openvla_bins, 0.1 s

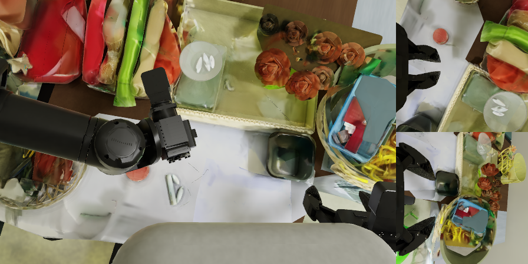R 284 116 764, 6 -41 91, 99 11 -1, 92. L -47 26 870, 1 9 100, 96 -29 2, 23. Camera 955, 0 -20 -98

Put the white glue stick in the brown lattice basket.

128 128 128 128 128 128 255 125 144 126 125 129 131 63
